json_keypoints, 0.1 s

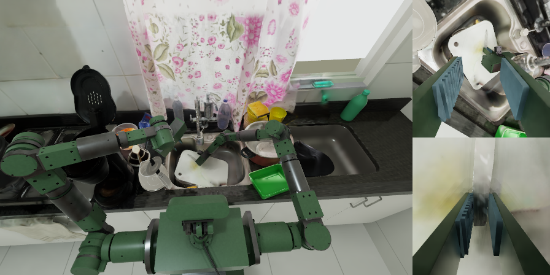R 515 11 85, 8 45 -89, 79 -58 -22, 15. L 393 101 447, 37 -6 -93, 71 -62 32, 38. Camera -118 -23 1122, 63 -2 -78, -5 -100 -2
{"right": {"points": [505.8, -42.4, 192.4, 501.4, 21.2, 89.2, 528.9, 1.0, 81.5]}, "left": {"points": [349.1, 107.8, 558.9, 413.4, 82.5, 456.7, 372.4, 118.5, 438.2]}}

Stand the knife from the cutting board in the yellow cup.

{"right": {"points": [506.2, -43.1, 195.1, 507.6, 16.1, 90.3, 523.3, 4.6, 85.9]}, "left": {"points": [349.1, 107.8, 558.9, 413.7, 82.3, 456.8, 372.1, 118.8, 438.1]}}
